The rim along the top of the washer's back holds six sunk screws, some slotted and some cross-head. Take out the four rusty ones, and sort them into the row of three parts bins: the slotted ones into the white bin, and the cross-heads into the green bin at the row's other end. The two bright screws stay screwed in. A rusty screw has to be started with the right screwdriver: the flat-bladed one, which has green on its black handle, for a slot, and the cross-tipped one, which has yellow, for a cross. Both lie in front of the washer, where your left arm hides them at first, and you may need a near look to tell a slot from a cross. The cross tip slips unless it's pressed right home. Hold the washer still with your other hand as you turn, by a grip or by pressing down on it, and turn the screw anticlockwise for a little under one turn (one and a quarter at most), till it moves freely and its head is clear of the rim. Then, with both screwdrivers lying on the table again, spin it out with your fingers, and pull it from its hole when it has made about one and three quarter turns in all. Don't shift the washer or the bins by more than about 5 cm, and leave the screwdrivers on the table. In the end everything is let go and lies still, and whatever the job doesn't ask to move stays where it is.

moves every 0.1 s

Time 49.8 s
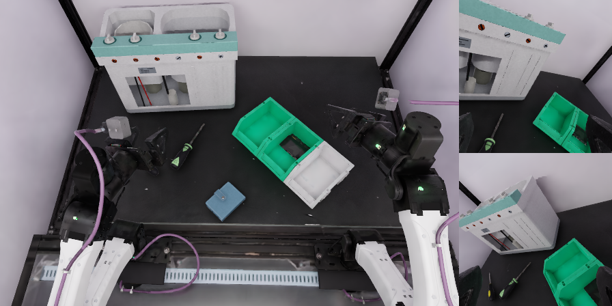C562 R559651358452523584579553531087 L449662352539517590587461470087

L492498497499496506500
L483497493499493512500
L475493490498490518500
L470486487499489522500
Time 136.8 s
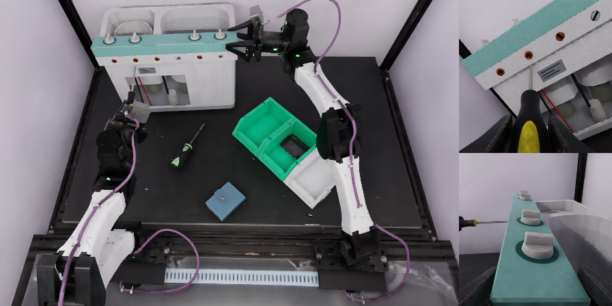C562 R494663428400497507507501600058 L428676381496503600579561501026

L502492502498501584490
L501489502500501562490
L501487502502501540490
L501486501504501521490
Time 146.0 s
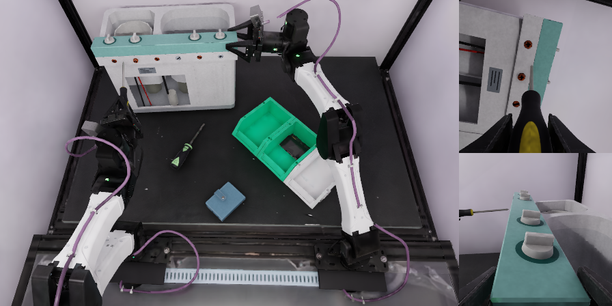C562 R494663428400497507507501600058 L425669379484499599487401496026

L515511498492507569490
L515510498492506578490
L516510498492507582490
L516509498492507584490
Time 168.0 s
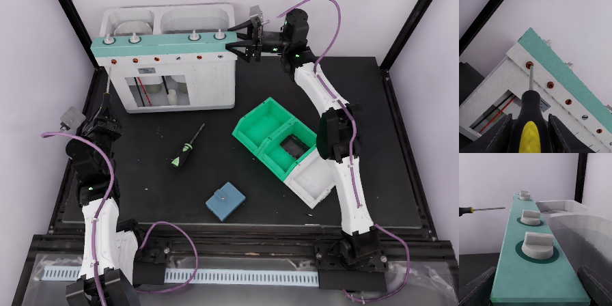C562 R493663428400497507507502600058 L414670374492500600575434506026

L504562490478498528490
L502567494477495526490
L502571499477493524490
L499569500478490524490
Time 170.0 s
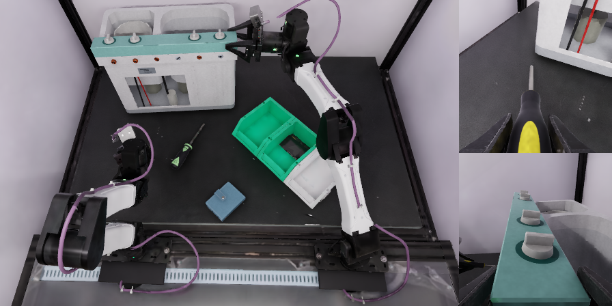C562 R493663428400497507507502600058 L418719376466545583591495540026

L496506495498499506490
L496502496499499505490
L497501496500499505490
L497502495499500505490
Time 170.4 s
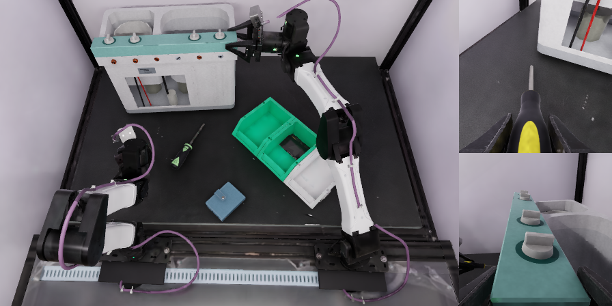C562 R493663428400497507507502600058 L418719376465544582591497541026

L498502496499500505490
L498503495499500504490
L498504495
L499504496
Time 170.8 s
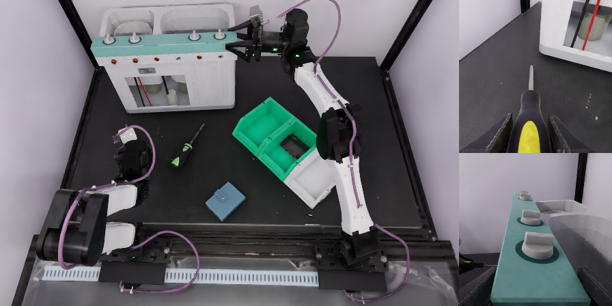C562 R493663428400497507507502600058 L417719375463543582591500541026

L499502498
hold
hold
L501509499500500499509
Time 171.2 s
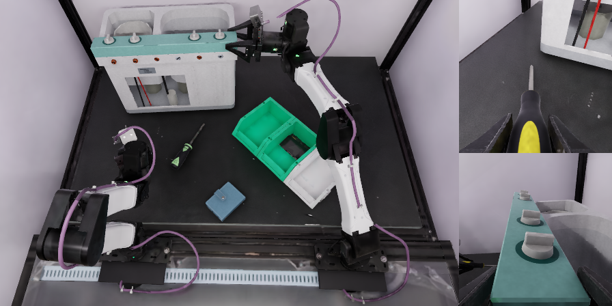C562 R493663428400497507507502600058 L417720375463543582591501541027

L501518498
L502527497
L502526497
L503518501504500499500
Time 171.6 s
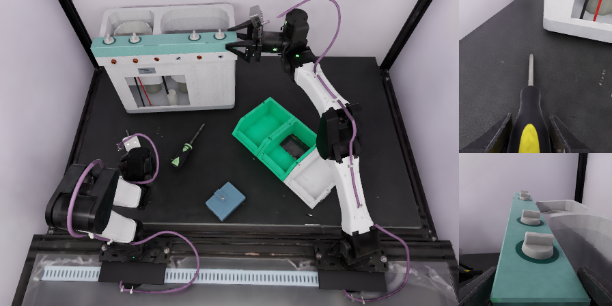C562 R493663428400497507507502600058 L417730372463547580591504540027

L502511502506500498500
L503507504506500498500
L503501504506500498500
L503501504505500498500
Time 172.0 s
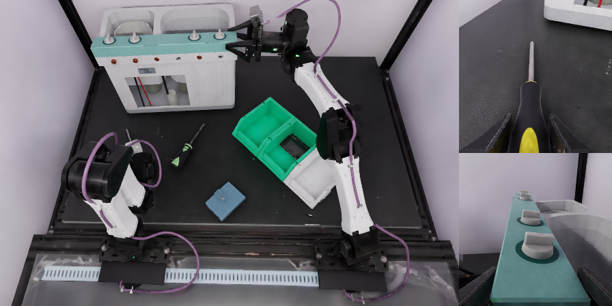C562 R493663428400497507507502600058 L417734372462546581591504541027

L502501503505500498500
L501504502504499498500
L501505501503499498500
L502505501502500498500
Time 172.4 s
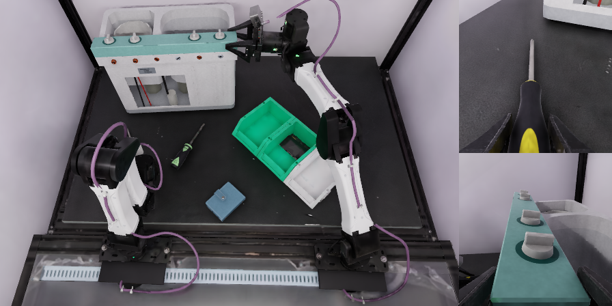C562 R493663428400497507507502600058 L417736372462544581591503541027

L502506500
L502505500
L502503500
L502501500
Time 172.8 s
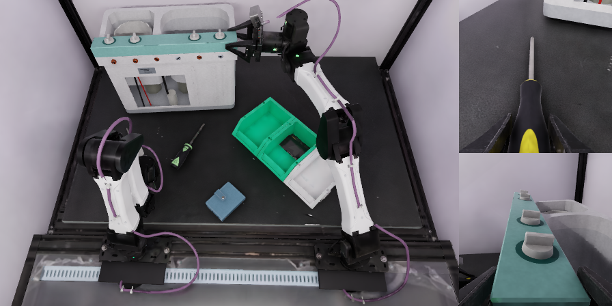C562 R493663428400497507507502600058 L417737372462544582591502541027

L502501500
L502501500
L502501501
L502501501
L502501501
L502501501
L502501501
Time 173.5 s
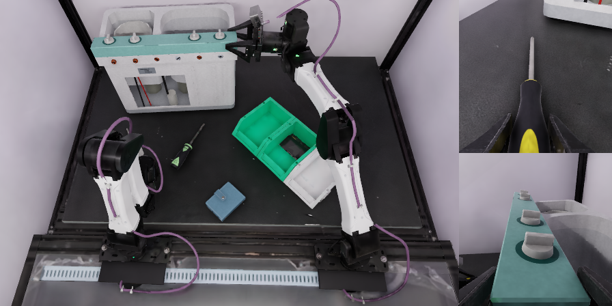C562 R493663428400497507507502600058 L418737372462544582591502541027

hold
hold
L501501501500500499525
L501501501500500500525
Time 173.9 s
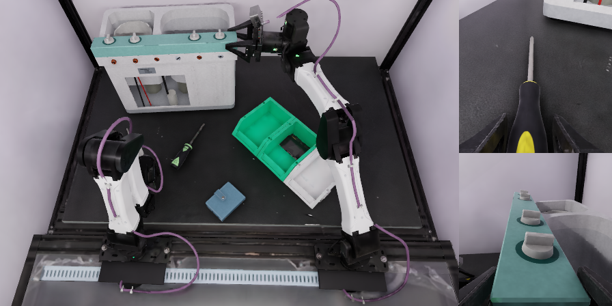C562 R493663428400497507507502600058 L418737372463544582591501541042

L501501500500500500517
hold
hold
hold
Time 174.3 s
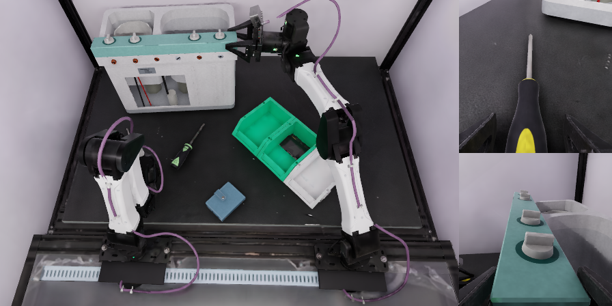C562 R493663428400497507507502600058 L418738372463544582591501541051

L499480501500500500505
L500460501500500500505
L509451499498507499500
L517461494492514499500
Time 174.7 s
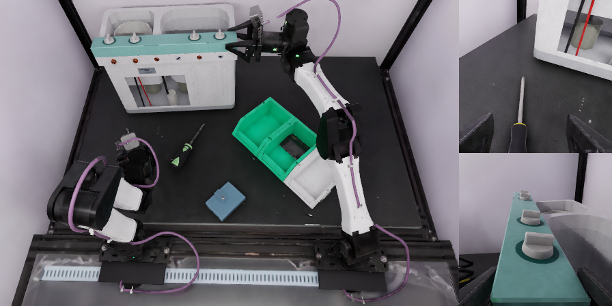C562 R493663428400497507507502600058 L419718376466531589592492538055

L525502485478521502500
L530529481469525504500
L533536481470528505500
L534527484474529505500
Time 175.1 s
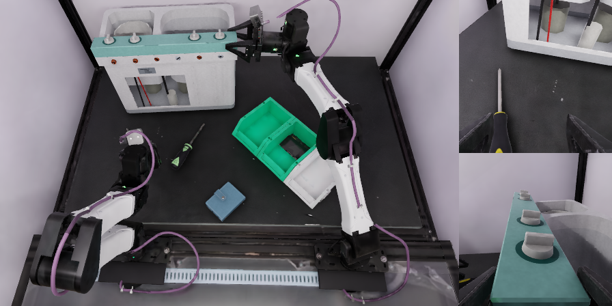C562 R493663428400497507507502600058 L427718373484547587598496520055

L535515486480530504500
L537508489484530504500
L537506489485530504500
L537506489486530504500
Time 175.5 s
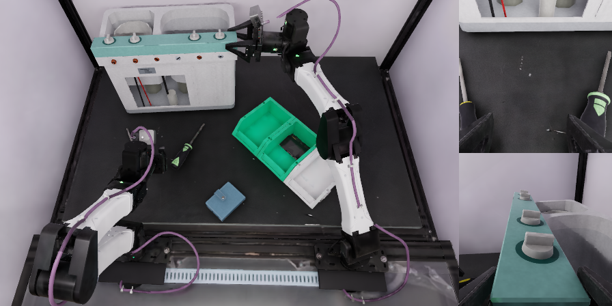C562 R493663428400497507507502600058 L437720371505558581600499495055

L534504489487529504500
L532503489489527504500
L528504489490523504500
L520504490492517503500
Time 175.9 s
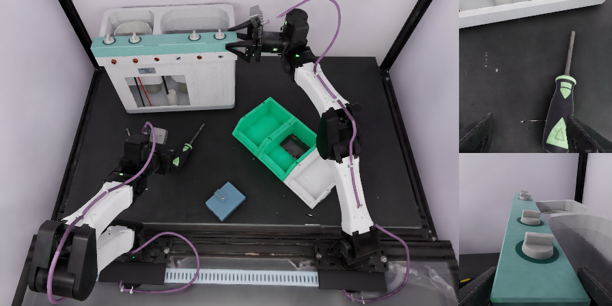C562 R493663428400497507507502600058 L445720369520565573597499474055

L516503492493515503500
L513501493495513503500
L514500494495513503500
L514499495496513503500
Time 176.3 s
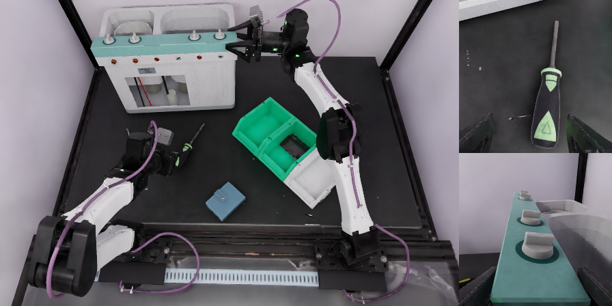C562 R493663428400497507507502600058 L448721368525568568594499466055

L514499495496513502500
L514499495496512502500
L511499495497510502500
L509498495498508502500
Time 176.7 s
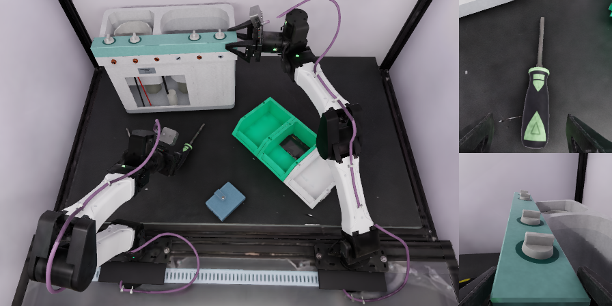C562 R493663428400497507507502600058 L451721368530571564591499458055

L505498496498506501500
L504498497498505501500
L503497498499504501500
L503497498499504501500
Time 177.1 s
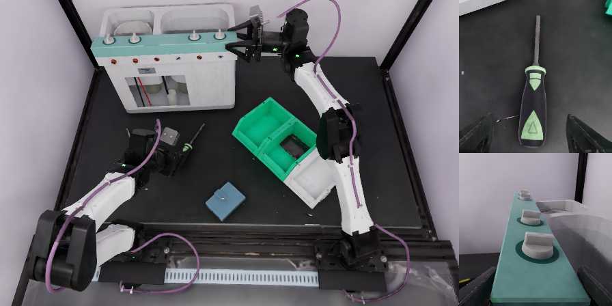C562 R493663428400497507507502600058 L452721368531571563590499456055

L502498498499503500500
L502499498
hold
hold
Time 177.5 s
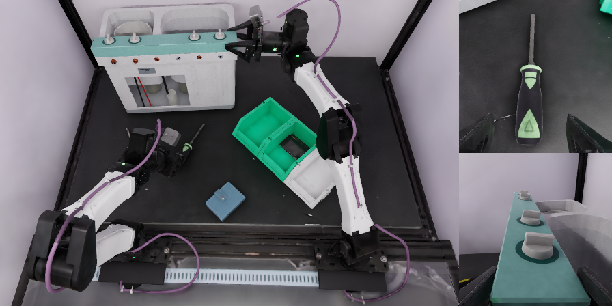C562 R493663428400497507507502600058 L452721367533572561589499454055

hold
hold
hold
L502509506507500497500
L504518512512500494500
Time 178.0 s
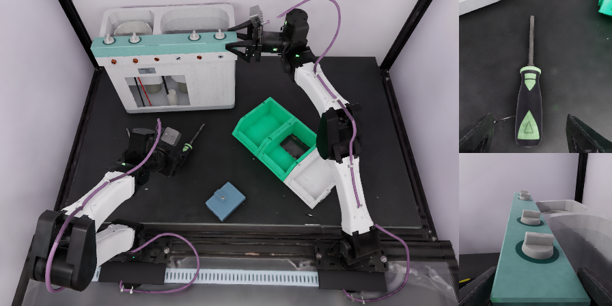C562 R493663428400497507507502600058 L453721368534570562588499453055

L507528516517500491500
L507531516518500490500
L506513518519499491500
L505497521522498490492
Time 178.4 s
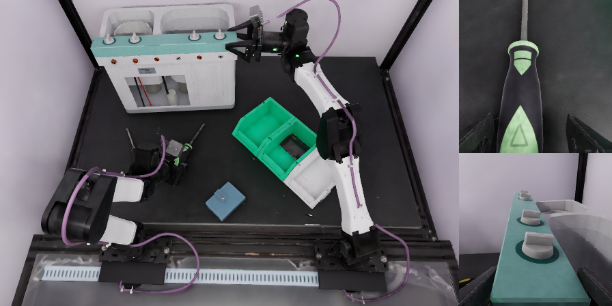C562 R493663428400497507507502600058 L454736368538566565587498451054

L505487523524498490492
L504493517520498490494
L501497509515498492500
L501490508514498492500
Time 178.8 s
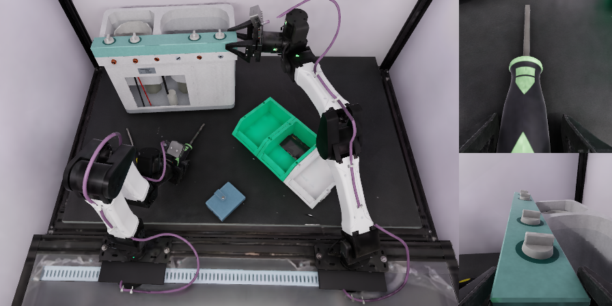C562 R493663428400497507507502600058 L456739373541555573587500451048

L500489506512497493500
L499493503509497494500
L498498500507498495500
L498499498507498495500
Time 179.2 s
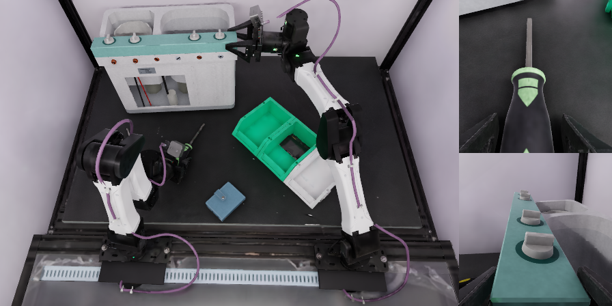C562 R493663428400497507507502600058 L457739375543548577587501451048

L497498497505498496500
L496498495503497497460
L495499494500497498460
L495499493500497498469
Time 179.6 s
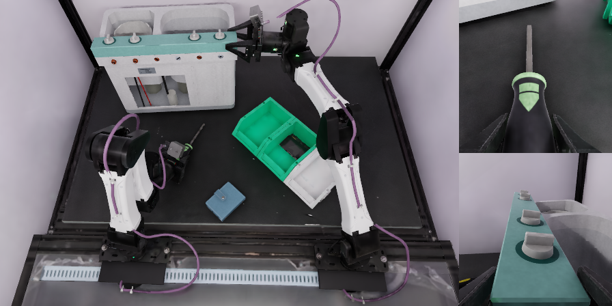C562 R493663428400497507507502600058 L457739376544544578587501451031

L495499493499497498470
L495499493499497498470
L496499495499498498470
L497499498
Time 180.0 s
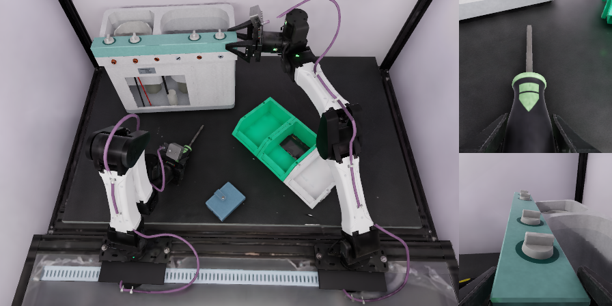C562 R493663428400497507507502600058 L456739374543544578588499452031

L497499500
hold
hold
hold
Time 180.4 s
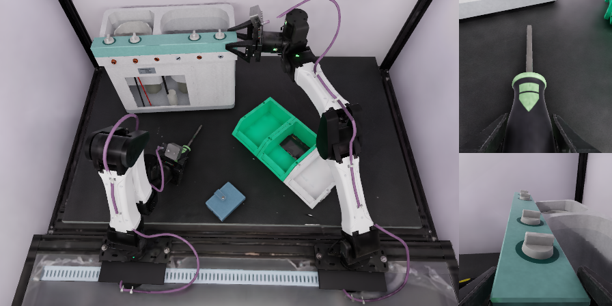C562 R493663428400497507507502600058 L455739374543544579588499453031

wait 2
L499481497503502504490
L498462494504503507490
L495445494508501512490
L493443494509499517490
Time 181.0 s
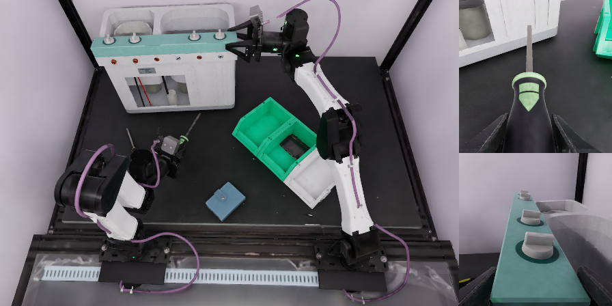C562 R493663428400497507507502600058 L455720375542532585588508453031

L490469490502493522490
L489491491495488526490
L487494497495484527490
L483485502498481528490
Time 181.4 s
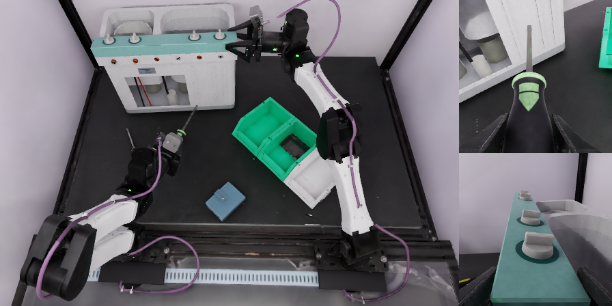C562 R493663428400497507507502600058 L455710372531534589588525459031

L479474505502479528490
L478466506504478528490
L478462505505478528490
L478460504504478528490
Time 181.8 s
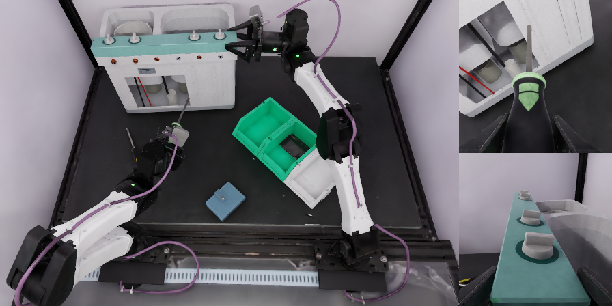C562 R493663428400497507507502600058 L453701373510535593585546474031

L477459503504477529490
L477456503503477529490
L477457503501477529490
L478458502500477529490
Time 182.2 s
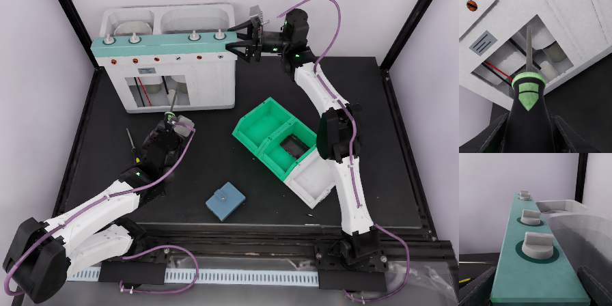C562 R493663428400497507506502600058 L450689374487532594576564489031

L478458502499479530490
L480459503498480531490
L482460510498484533490
L485461516498487534490
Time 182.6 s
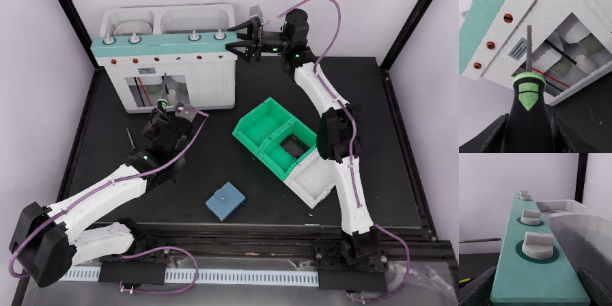C562 R493663428400497507506502600058 L447679377467527590559581498031

L488472511498491527490
L490478506500494518490
L491481501502495509490
L493482500503495505490
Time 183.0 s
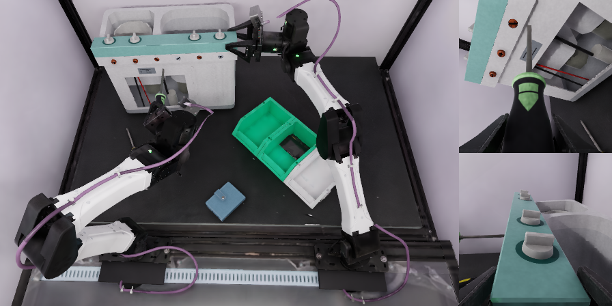C562 R493663428400497507506502600058 L446677380461524589544589496031

L494483500503495503490
L494484500503495503490
L496486500503496502490
L497491500502497501490
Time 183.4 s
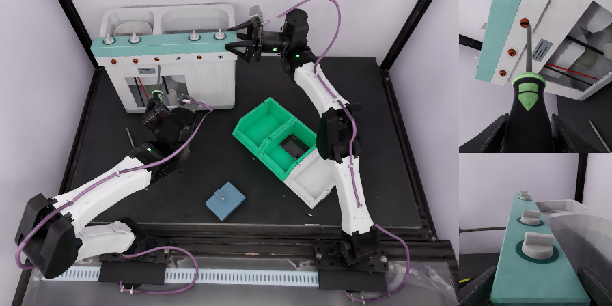C562 R493663428400497507506502600058 L445673380457521588542591499031

L499496500
hold
hold
L502502500
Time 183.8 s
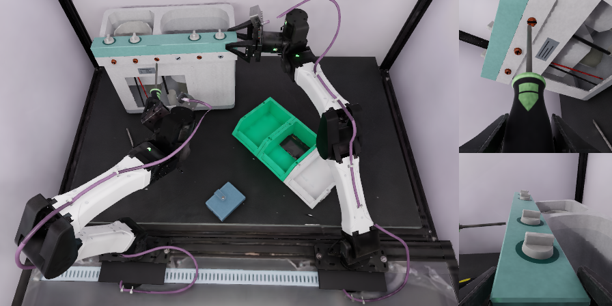C562 R493663428400497507506502600057 L445672380456520588542591501031

L502503500
L501503500
L501502500
L501502500
L501502500
L500502500
hold
L500503503498500501490
L500504505
L500504506498499501490
L499502508
L499500509499498500490
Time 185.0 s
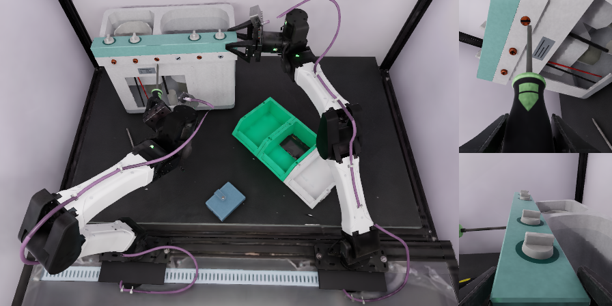C562 R493663428400497507506502600058 L445674381454521587540591499031

L499498507
L500498504
L499499502
hold
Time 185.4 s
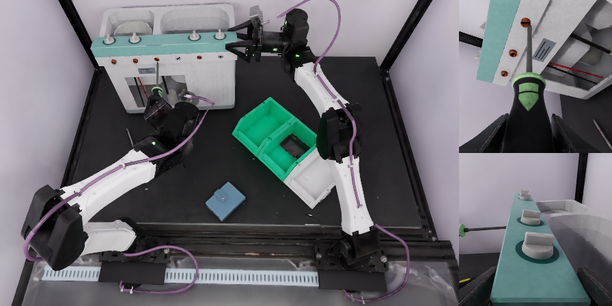C562 R493663428400497507506502600058 L445674383454521586540592499031

hold
hold
hold
hold
hold
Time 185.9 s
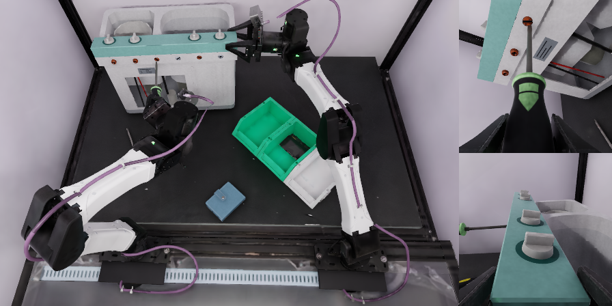C562 R493663428400497507506502600058 L444673383453521586540591500031

hold
hold
L501498502
L501495504
L501495503
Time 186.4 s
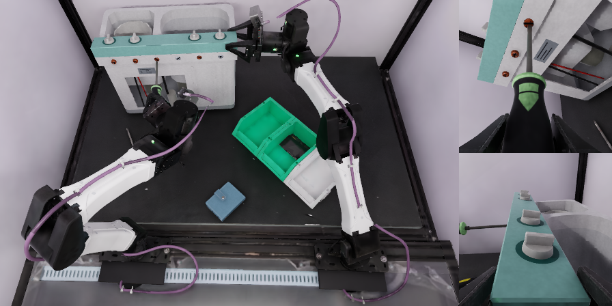C562 R493663428400497507506502600058 L445672383454521586541591500031

L501498502
hold
L500503500
L500503500
L500502500
L500502500
L500502500
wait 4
L500503501
L500504501
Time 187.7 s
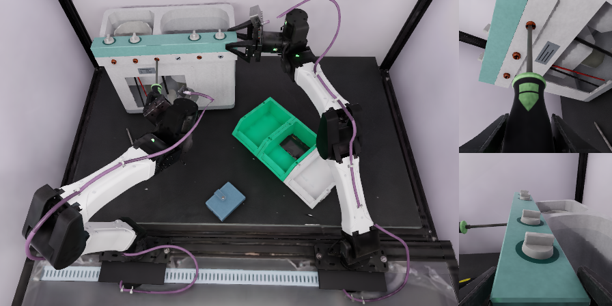C562 R493663428400497507506502600057 L445672384454521586541591500031

L501504504499499501490
L501503505
L501501505
L501499504
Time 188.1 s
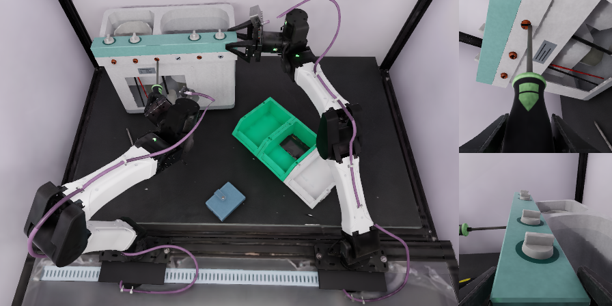C562 R493663428400497507506502600057 L445673384453522586540592499031

L501499504
L501499503
L501499503
L501499504
L501499503
L501499503
L501499503
L501499503
L501499503
L501499503
L501499503
L501497501502500497490
L501496499504499494490
L501496499504499494490
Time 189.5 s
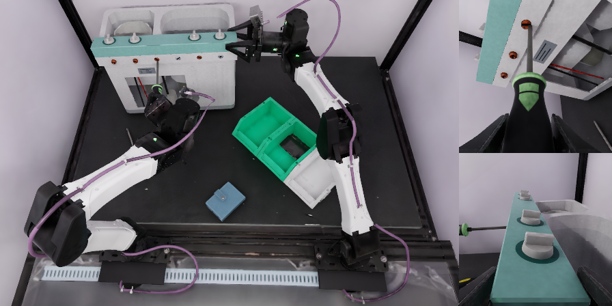C562 R493663428400497507506502600057 L445673384453522585541591500031

L500496500504499494490
L500495500503500496490
L500496500503500497490
L500495499503500497490
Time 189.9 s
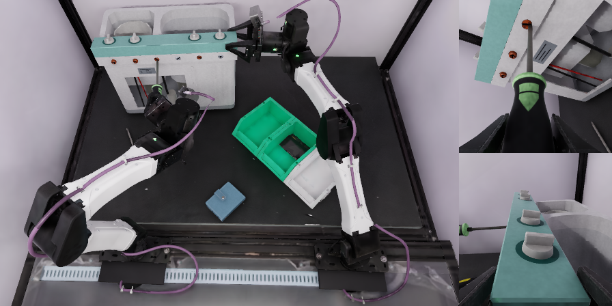C562 R493663428400497507506502600057 L445673384453522585543590500031

L500495499503500497490
L500495499503500497490
L500496499502500498490
L500496499502500498490
L500496499
